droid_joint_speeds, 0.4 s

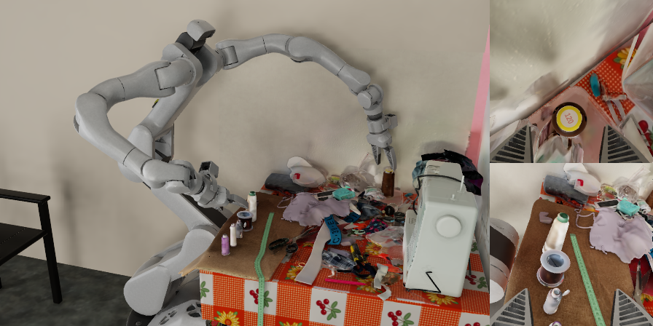R joints -128 -60 45 -111 22 32 58, 230 -251 162, 20 77 -60, 97 -6 26, 87. L joints -56 15 161 -53 154 12 46, 697 358 154, 24 30 -92, 78 -63 0, 76. Base. Camera 735 -1660 865, -29 89 -34, 95 31 0

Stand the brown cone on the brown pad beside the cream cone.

[0.00, 0.00, 0.00, 0.00, 0.00, 0.00, 0.00, 0.26, 0.41, -0.06, -0.06, 0.60, 0.02, 0.21, -0.01, 0.36, 0.000, 0.000, 0.000]
